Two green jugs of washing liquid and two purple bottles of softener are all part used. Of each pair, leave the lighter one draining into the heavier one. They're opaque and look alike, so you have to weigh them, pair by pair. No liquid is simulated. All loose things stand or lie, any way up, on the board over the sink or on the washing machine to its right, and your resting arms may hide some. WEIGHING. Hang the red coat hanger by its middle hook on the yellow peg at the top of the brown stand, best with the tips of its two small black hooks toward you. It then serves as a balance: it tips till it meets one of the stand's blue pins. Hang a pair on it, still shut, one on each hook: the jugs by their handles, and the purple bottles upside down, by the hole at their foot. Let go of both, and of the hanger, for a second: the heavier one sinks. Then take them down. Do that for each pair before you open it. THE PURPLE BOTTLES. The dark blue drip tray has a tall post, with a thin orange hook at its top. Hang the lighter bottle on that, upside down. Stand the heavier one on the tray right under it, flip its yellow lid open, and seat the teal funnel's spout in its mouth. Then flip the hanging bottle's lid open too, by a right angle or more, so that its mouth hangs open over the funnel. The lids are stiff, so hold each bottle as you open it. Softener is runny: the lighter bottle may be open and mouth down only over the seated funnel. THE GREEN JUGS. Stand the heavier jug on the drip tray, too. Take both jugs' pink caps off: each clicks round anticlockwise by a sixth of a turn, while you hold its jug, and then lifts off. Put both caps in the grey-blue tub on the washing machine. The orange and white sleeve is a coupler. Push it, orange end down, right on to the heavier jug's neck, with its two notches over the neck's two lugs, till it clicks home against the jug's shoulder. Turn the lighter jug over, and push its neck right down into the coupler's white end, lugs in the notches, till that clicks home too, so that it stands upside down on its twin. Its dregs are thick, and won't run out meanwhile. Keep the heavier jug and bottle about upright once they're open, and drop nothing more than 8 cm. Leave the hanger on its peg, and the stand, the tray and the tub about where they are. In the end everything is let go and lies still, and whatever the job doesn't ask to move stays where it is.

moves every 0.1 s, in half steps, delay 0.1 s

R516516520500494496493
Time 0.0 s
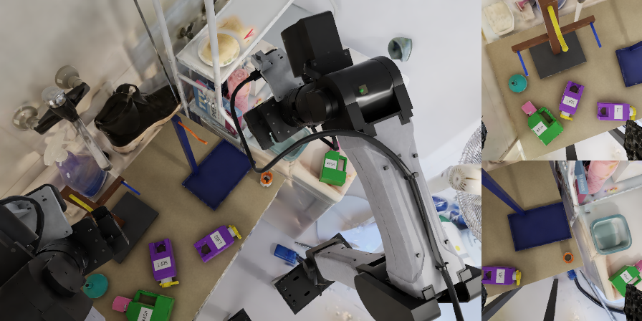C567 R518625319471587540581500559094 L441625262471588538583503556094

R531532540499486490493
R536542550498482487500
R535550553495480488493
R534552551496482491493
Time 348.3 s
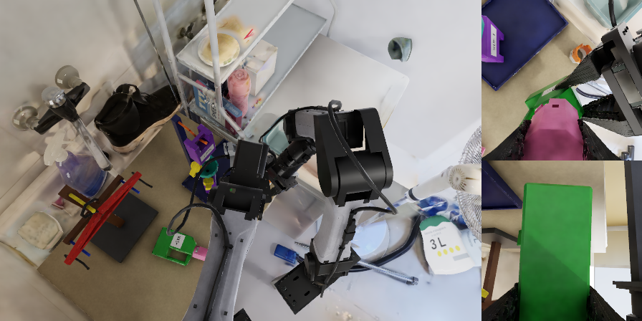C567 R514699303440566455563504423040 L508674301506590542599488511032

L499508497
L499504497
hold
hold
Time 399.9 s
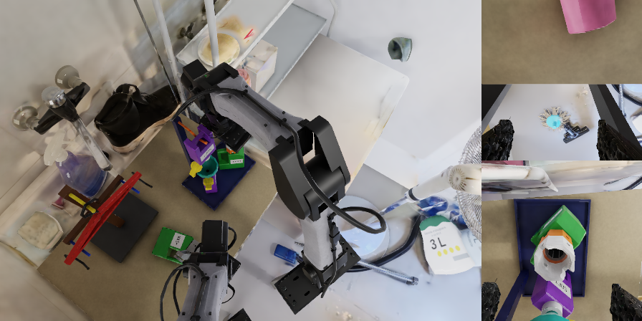C567 R497682336510599511577499436076 L490714253500600499559500581059

R532418508513510501500 L466430442491510504500
R534376500522514505500 L440414426490502506500
R533338493531516510500 L426418416484496505500
R518330471534512512496 L419424419484488505500
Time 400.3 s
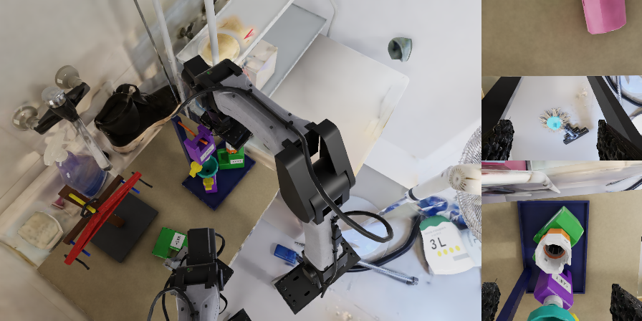C567 R498675336508599514576503435076 L485704247499600501557499582059

R503342449532508513500 L419422432490484506500
R486374422525502512495 L428414444500488512500
R471394404521498512500 L435410453506492515500
R472420407516496509500 L449416460508498518500
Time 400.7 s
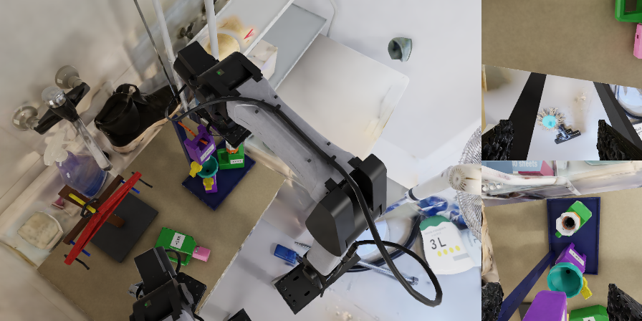C567 R495653328499596529574521436071 L472693237496600501544501590059

R477440414511498506500 L459424466506500517500
R482458424507498504500 L468434471505502516500
R478480428504496500500 L466436474505498516500
R476492432505494496500 L465438476506496517500
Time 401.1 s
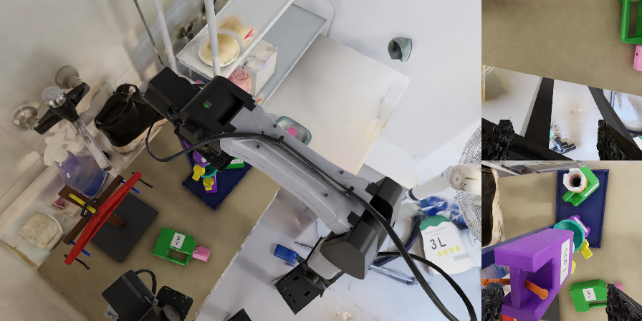C567 R486647312492594532577526442071 L466682231487599506539500592059

R477504435502494492500 L464438478506496517500
R480524441501494487495 L468440480506496517500
R481542451500494479495 L468442483506496517500
R481560460498496474500 L472444485506496517500
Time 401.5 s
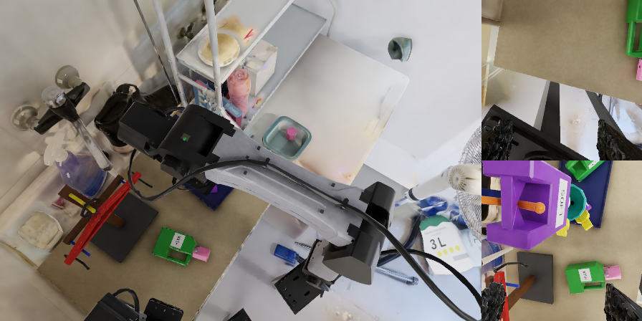C567 R479649301491595531582525448066 L462675226481598507534500594059

R480570462499496470500 L473446487506498517500
R481570460501494469500 L474446490506498517500
R482566458505492471500 L474448493507498516500
R483558452508492473500 L475450495509498516500
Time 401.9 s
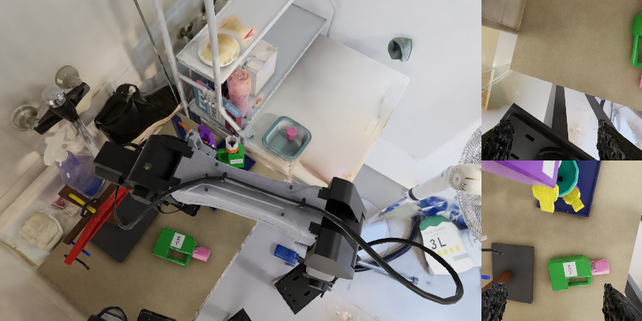C567 R473660293502596528588512453066 L460669222474596506530502595059

R482552449511492476500 L477452496507500516500
R482548446513492480500 L479454497507500516500
R482548446517492482500 L479454500506500517500
R481548448519492486500 L478456502508500518500
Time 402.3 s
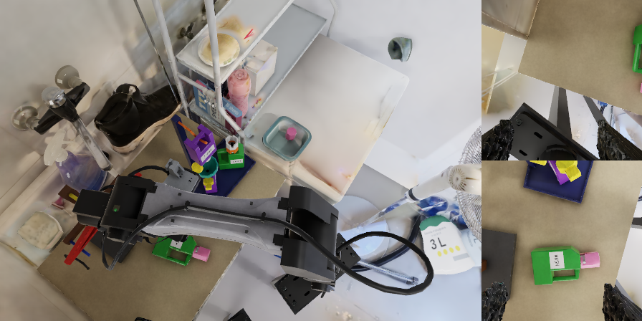C567 R469668283508595530591505460066 L459666220471596506527502596059

R477550451520492488500 L478458502508500518500
R483534472517496494500 L477464504507500516500
R480538478517496494500 L480468507507500513500
R480544478519496495500 L481472510506502510500
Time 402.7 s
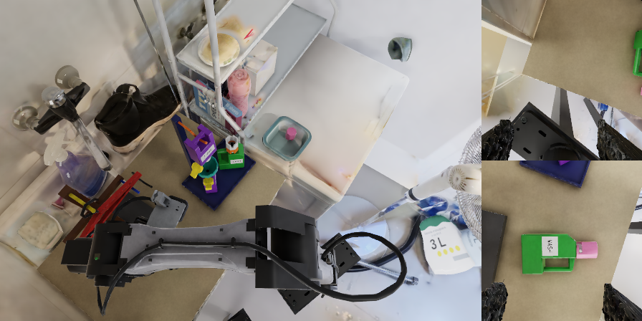C567 R465675273510593535594502466066 L459663218469595506526502596059

R479552472519494495500 L478472511508502511500
R479546472519494495500 L478474511508502511500
R490540497516498495500 L478474511506500510500
R498534520515502494500 L479478509506500510500
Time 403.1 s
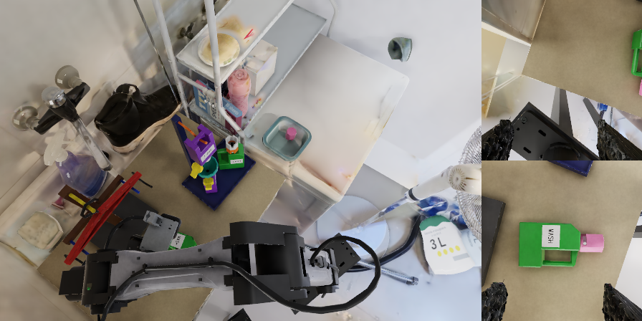C567 R462683266511591541596502470066 L459662219467594508527501596059

R504530530513502493500 L483486506503500506500
R507528529511502492500 L485494506
R508524527511502492500 L486496504
R507522529511502492500 L489496503
